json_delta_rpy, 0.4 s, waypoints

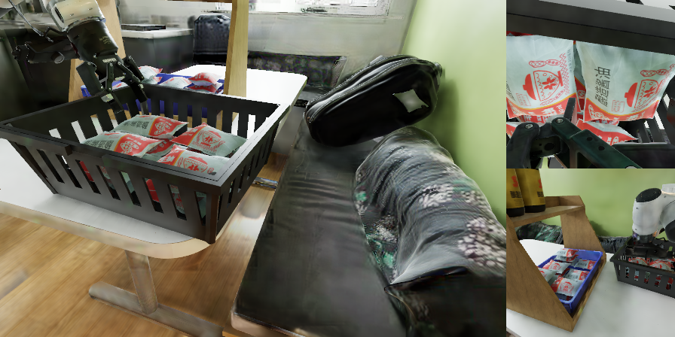R 512 42 132, 18 -42 -89, 88 47 -4, 87. Camera 248 -528 323, 67 54 -51, 65 -76 4

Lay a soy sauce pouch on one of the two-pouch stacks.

{"arm": {"position": {"x": 10.9, "y": 3.5, "z": -2.2}, "rotation": {"roll": 0.0, "pitch": -1.4, "yaw": 0.8}}}
